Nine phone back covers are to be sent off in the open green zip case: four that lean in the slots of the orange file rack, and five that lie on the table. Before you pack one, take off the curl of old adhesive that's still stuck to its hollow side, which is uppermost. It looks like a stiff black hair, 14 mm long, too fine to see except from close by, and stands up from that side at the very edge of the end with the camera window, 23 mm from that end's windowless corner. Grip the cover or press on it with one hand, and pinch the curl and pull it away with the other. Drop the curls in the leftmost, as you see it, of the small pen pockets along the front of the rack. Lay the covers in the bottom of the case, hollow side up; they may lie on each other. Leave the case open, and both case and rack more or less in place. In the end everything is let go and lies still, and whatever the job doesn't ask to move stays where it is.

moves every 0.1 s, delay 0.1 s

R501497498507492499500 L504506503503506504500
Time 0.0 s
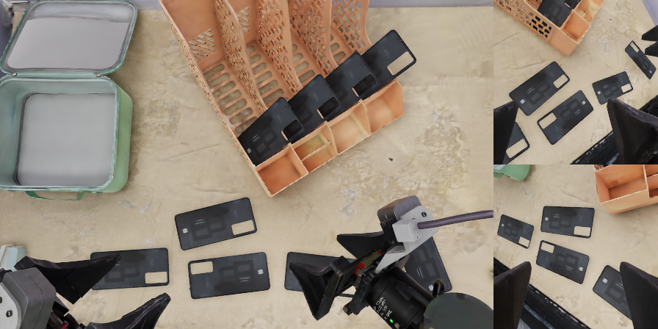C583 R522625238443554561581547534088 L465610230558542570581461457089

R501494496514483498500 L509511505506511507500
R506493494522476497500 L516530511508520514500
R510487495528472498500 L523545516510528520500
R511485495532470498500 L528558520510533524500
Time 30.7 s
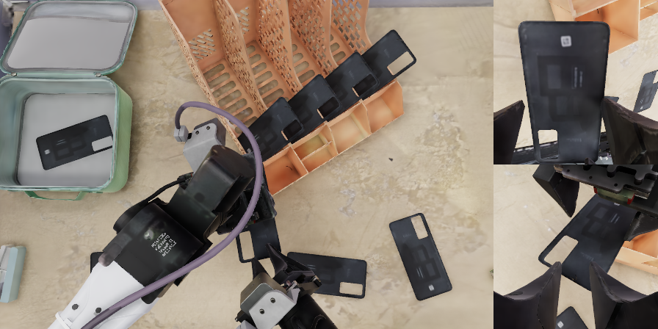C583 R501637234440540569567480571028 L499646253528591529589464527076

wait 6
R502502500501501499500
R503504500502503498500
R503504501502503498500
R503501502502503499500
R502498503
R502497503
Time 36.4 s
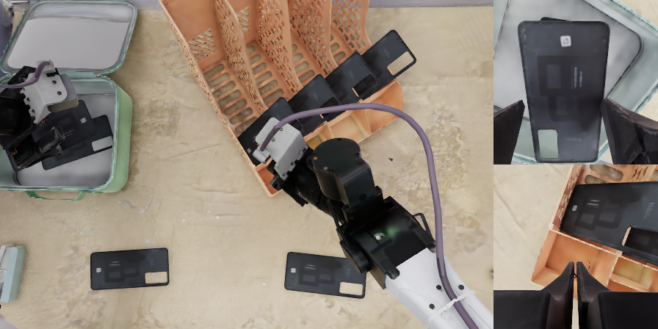C583 R510654270443567547562498579002 L409650286532593518545502410076

R496510503500498503499 L504543512506510496490
R495505503500498503499 L509551509504506495490
R496506502499498503499 L509548507503503495490
R497507501499498503499 L509539509504502495490
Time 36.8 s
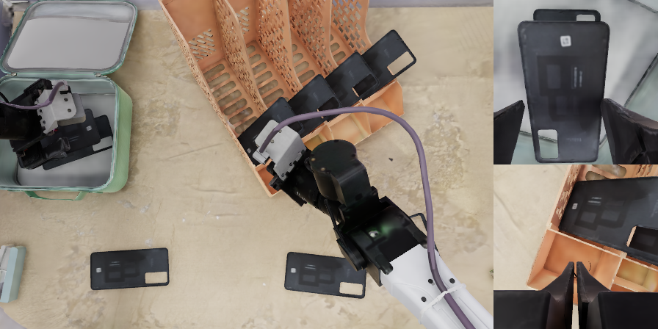C583 R510656270443567547562497579002 L407664285533593514535501406076

R497508501499498503499 L508526511504501495490
R497507500499498502499 L509517510504501495490
R498506499 L509508509504500495490
R498502499 L510504506503500495490
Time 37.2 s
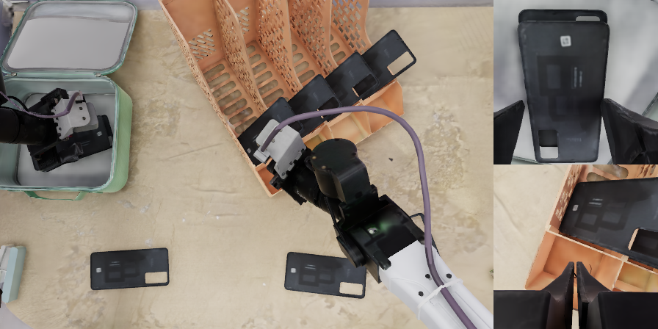C583 R510658271441566546561499579002 L407674285534593514534501406076

L510500505503500495490
L510498505502500495490
L510498505502500495490
L509498506502500495490
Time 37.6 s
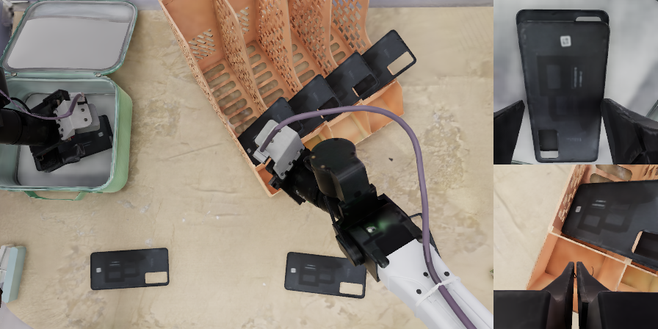C583 R509658271440566545560500580002 L407675285534593514534502406076

L509498505502500495490
L507498503501500496490
L505499502
L503499501
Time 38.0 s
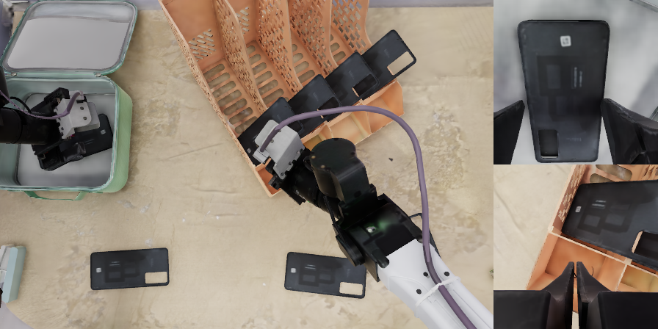C583 R509658271440566545560500580002 L408674287537591516534502406076

hold
hold
hold
hold
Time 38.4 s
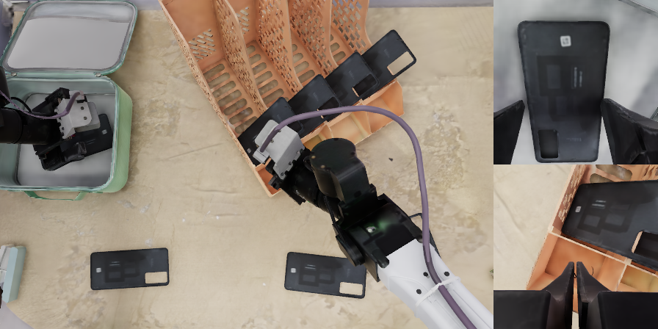C583 R509658271440566545560499580002 L409675287538591516534502406076

L500498501
hold
hold
hold
hold
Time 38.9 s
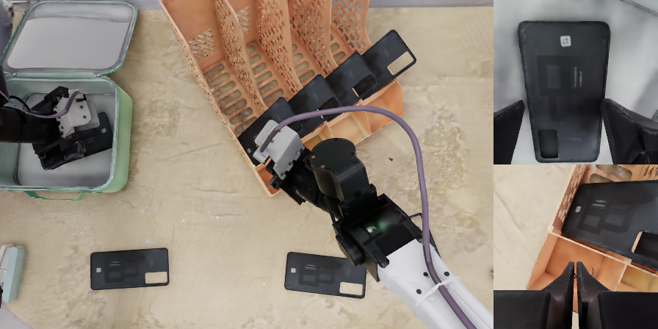C583 R509658271440566545560499580002 L409674287538591516534502406076

hold
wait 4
R501501500499500500527 L499500500500500501514
R501501499499500500527 L499500500500500501514
R501500499499500500523 L499500500500500501512
